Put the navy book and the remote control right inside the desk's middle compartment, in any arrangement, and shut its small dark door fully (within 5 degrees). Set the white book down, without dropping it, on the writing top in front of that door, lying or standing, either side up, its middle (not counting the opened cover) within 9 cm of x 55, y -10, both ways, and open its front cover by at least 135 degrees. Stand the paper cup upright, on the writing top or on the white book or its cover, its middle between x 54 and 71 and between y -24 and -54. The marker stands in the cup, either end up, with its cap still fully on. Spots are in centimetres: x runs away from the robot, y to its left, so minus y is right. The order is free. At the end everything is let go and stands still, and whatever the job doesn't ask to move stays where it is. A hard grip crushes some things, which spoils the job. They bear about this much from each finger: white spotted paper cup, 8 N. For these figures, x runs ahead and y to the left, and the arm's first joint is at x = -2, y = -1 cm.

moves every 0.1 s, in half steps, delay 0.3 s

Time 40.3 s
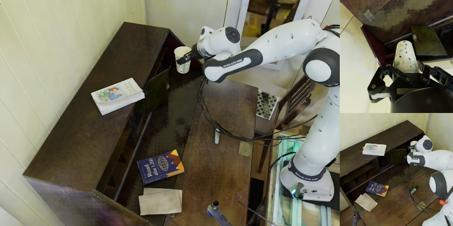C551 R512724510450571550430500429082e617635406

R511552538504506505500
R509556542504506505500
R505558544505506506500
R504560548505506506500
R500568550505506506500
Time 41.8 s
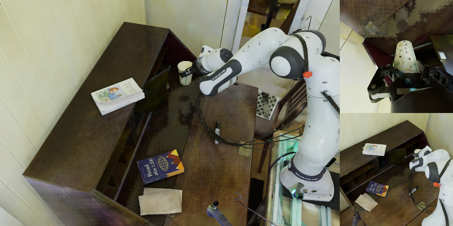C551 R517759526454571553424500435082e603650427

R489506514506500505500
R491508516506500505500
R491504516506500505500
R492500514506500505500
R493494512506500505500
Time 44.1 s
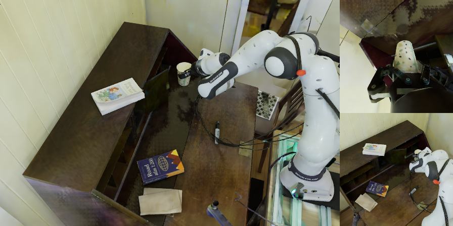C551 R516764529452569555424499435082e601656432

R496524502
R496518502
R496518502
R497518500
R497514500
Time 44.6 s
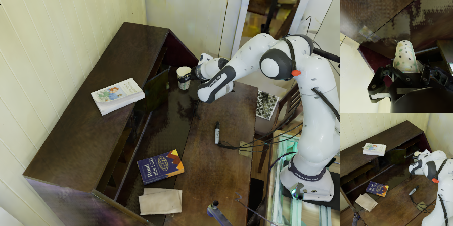C551 R516771528452569555424499435082e599659434

R497516500
R497516500
R497514500
R497510500
R497504500
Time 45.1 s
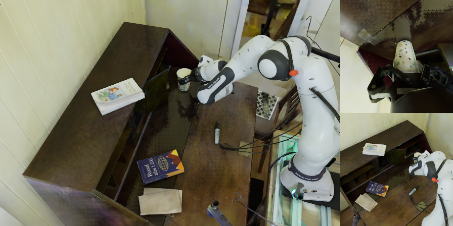C551 R516774528452569555424499435082e598661436

hold
hold
R498500499501500498507
R498502499501500498507
R498502499500500500506
hold
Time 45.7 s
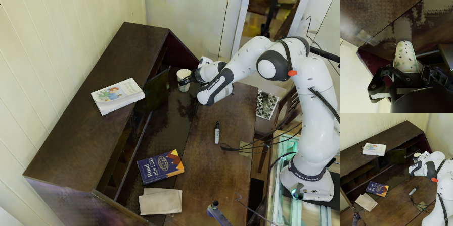C551 R516775528452569555424499435082e597662436

hold
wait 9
R518494479
R537490458
R557490435
R571490416497500498500
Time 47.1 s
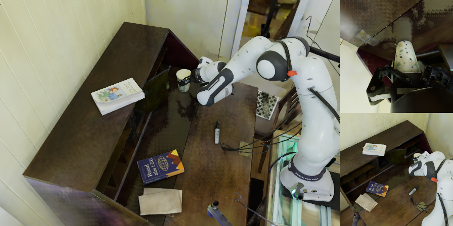C551 R516775528452568555424500435089e597662436

R563486427495500496500
R566476422487500490500
R569468419480500487500
R566468422478502486500
R569474415468508483460
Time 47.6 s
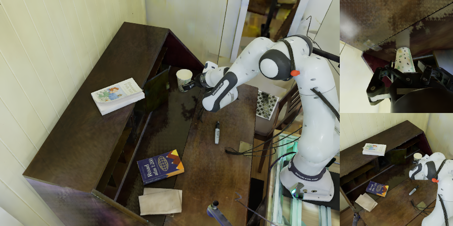C551 R522776521452568556424500435089e599659434

R573482407458514483460
R572492404451520485460
R567494401448522486470
R566498399447524487479
R566500402446526489489
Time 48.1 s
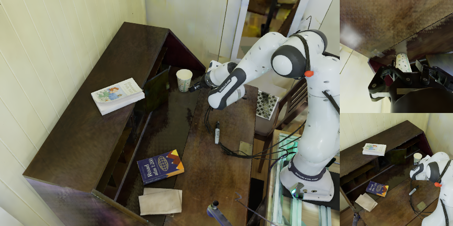C551 R531774511460579547421496439072e605649426

R564502405446526489500
R563502407446526489500
R561500406448526489500
R558500406448526489500
R555498407447526490500
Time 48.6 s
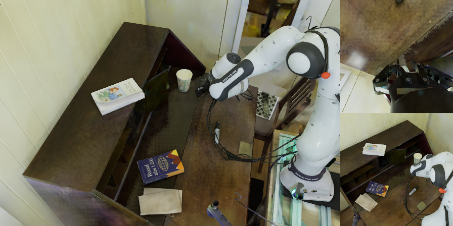C551 R539776497471592525412484455046e612641419

R554498408447528490500
R552496411447528490500
R548496413447528490500
R545494414446526492500
R544494418449526491500
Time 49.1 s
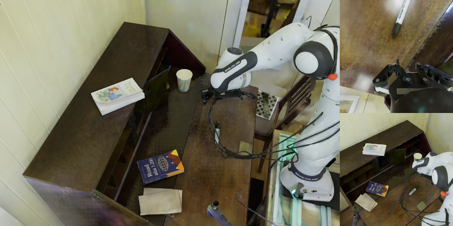C551 R548779483479598499405479477046e616639416

R534490438462520494500
R529490444466518495500
R525492446468516496500
R523492447468516496500
R521492456471512496500
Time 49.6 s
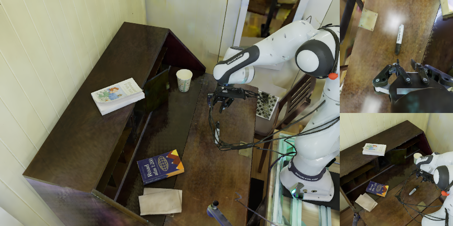C551 R556781471482595475402481498046e618638417

R517494460474510498500
R514496465477510498500
R512498467478510499500
R511498468480508497500
R511498468480508497500
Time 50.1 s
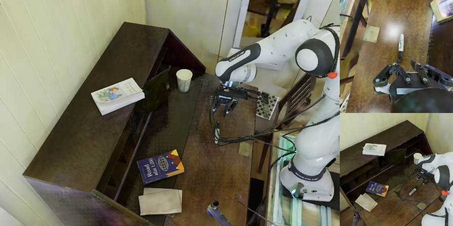C551 R559781465482591463402484508046e619638418

R510498470481508498500
R508494476483506500500
R504492481487504500500
R502488484490502500500
R501488486490502500500
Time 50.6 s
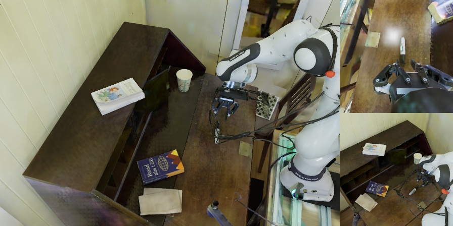C551 R561783462482589458402486514046e619639419

R502486484490502500500
R502488484490502500500
R501490488494502501500
R500492493
R498494493
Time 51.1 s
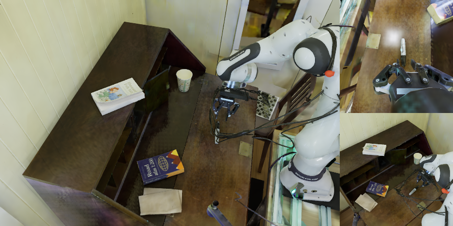C551 R562783461481587455402487515046e619640420

R499494494
R498496496
R501496498
R501496498
R503496500
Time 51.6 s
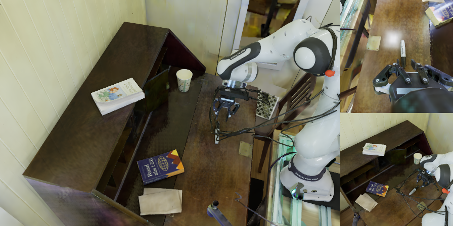C551 R562782460481586453402487516046e619640420

hold
hold
R502500497
R504502495
R504502495
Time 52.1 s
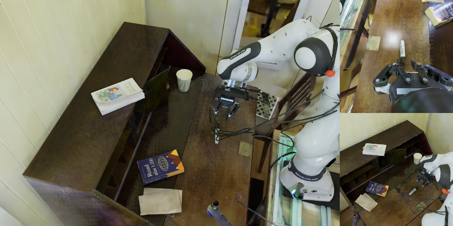C551 R561781460481586454402487516046e619639420

R502502497
hold
hold
hold
hold
R495520504
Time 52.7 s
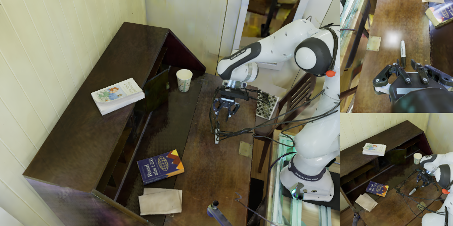C551 R562781460481586453402487516046e619639420

R492536504
R488546506
R487554508
R486556509
R486552512
R485542514
R484538515
R482536517502496504500
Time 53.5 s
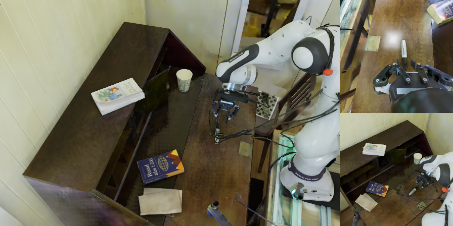C551 R562786459481586453402488517046e618641422

R482538517502494504500
R482540517502494504500
R482536517503496502500
R482530517503496502500
R484526515503496502500
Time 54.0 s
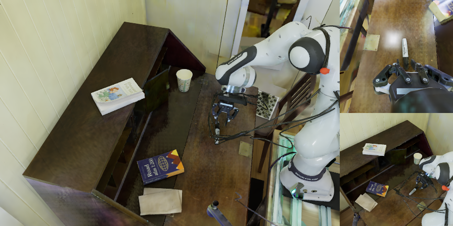C551 R562790458481586452402488517046e617643425

R484522515503496502500
R485520516503496502500
R486520515503496502460
R489520512503496502460
R494516508502496501460
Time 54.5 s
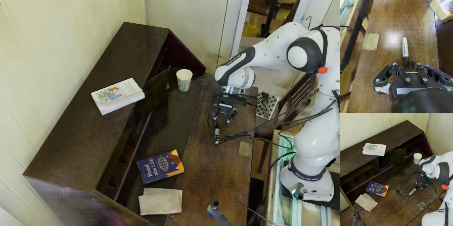C551 R561791459481586452402488517046e616644426

R498510506502498501466
R501502506500500500475
R502500504500500500479
R502500504500500500479
R502500504500500500479
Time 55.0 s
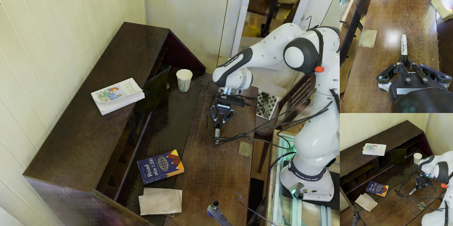C551 R559794460481586453402487515022e615646428

hold
hold
hold
hold
hold
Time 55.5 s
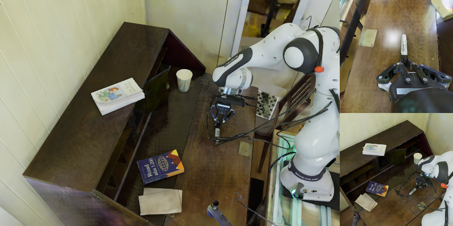C551 R559794461481586453402487515022e615646428

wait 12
R501470498
R500440500502500501490
R489408514510492507490
R482380531520486513490
R473370545530478517490
R470370550536472519490
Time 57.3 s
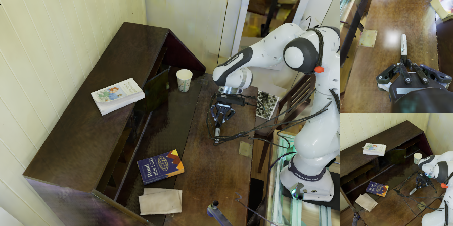C551 R559792461481586453402486515022e615645427

R468376549540470520490
R468384549540468520490
R469388552543468520490
R468392559544468521490
R466394562546468522490
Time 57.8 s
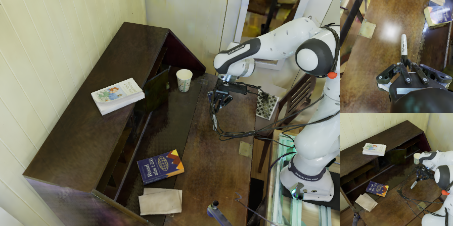C551 R552773470475590464404473497022e619638417

R465396563546468522490
R459398567546470522490
R453402569547472521490
R445408576550476520490
R439412581550478520490
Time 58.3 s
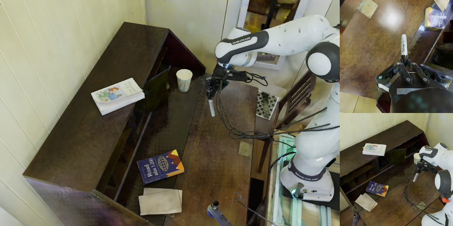C551 R546756481468593480412463470022e623634408

R439426581546482515490
R440436583543486513490
R444448578540490510490
R443462582538492506490
R439470587539494505490
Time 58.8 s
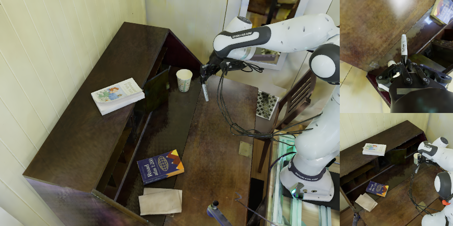C551 R537742495459591500423466447022e623633406

R436472592540494503490
R449476571532496501490
R447474573532496501490
R444470581535498504490
R438466589538498503490
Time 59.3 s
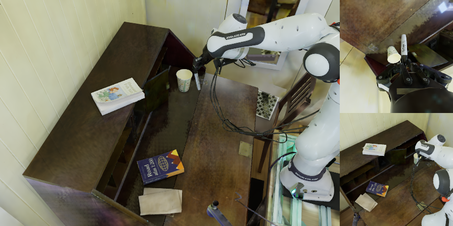C551 R528737508456588517427475437022e620635410

R447470573529500504490
R449472567526502505490
R455470563526502505490
R457468560526502505490
R460468553524502505490
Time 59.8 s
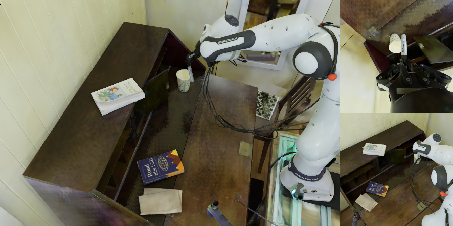C551 R519736520455584530429487431022e615639417

R463470545519504504490
R472470534515504506490
R474470531514504505490
R477468528514502505490
R477468528514502505490
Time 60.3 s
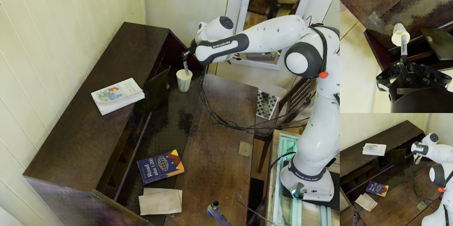C551 R514735528454580539430495429022e611643421

R477468528514504505490
R477470528514504505490
R478470523512504507490
R481472518511502506490
R485472514508502506490
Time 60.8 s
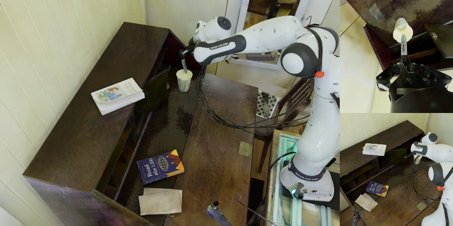C551 R512734532454578542430498428022e609644422

R487470510508502506490
R488470509508504506490
R488470509506504505490
R491476506505502504490
R495484504
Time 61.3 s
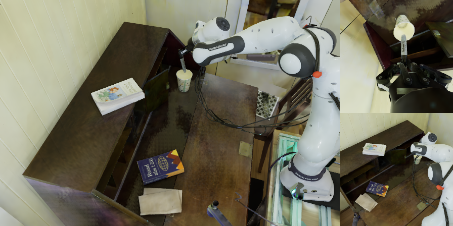C551 R511734533454577544430499428022e608645423

R499490502
R501496498
hold
R502500497
R502500497
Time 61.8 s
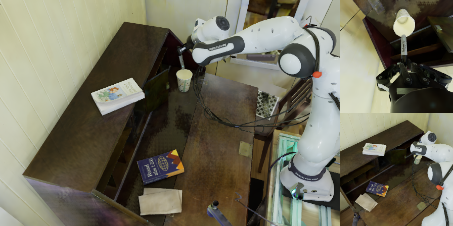C551 R509731535453575547430500429022e608645423

R502500497
R502500497
R502500497
R502500497
R502500497
R502500497
R506522492
R510544490
R512566487
R511582486
R508590489
R508590493
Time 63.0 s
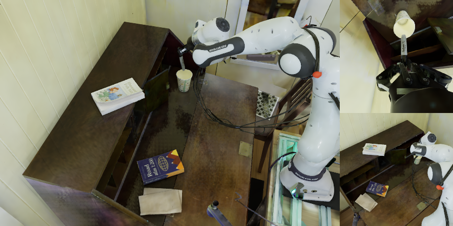C551 R510733534453575547429500429022e608646423

R507566500
R506558502
R505550504
R504548501
R503538502
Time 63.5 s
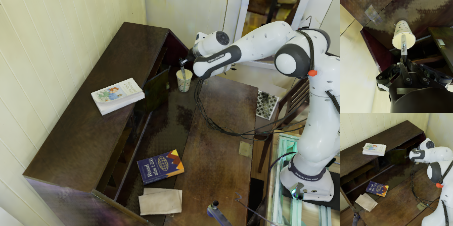C551 R512748531454575547429500430022e606648427

R502534504
R504530505
R504530505
R504526505
R504526505
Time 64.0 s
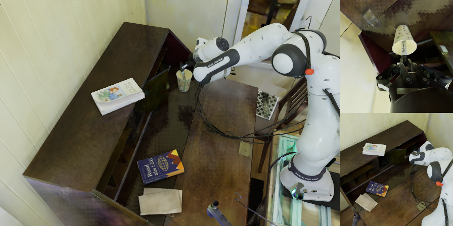C551 R513754530453575547429500430022e605651429

R504526505
R504528505
R504524505
R502518504
R501512506
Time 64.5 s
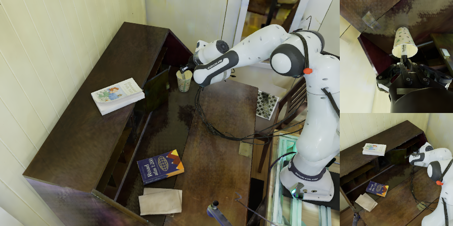C551 R513758530453575547429500430022e605652431

R501510506
R501508506
R502508507502498501519
R502508507502500501519
R501506506502500501519
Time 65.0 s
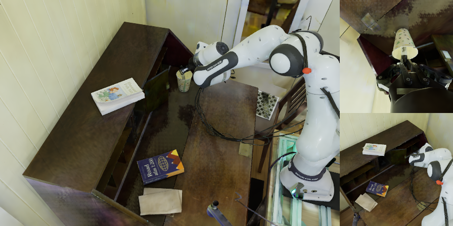C551 R513759530453575547429500430022e604653432

R499504502500500500511
hold
hold
hold
hold
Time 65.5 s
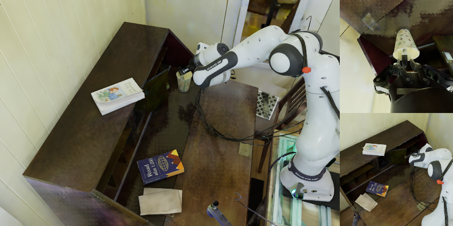C551 R514761530453575547429500429041e605654433

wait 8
R512476487
R525452474
R537438455500498497500
R548430436499494492500
R552446414499488482530
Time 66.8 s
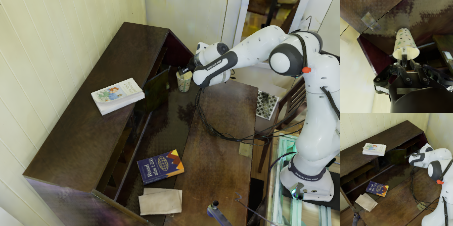C551 R513760530452574547429500429041e605653432

R551462403499484472530
R547478401502482467528
R542488401502480467519
R539492405501482468510
R541494409500484467500
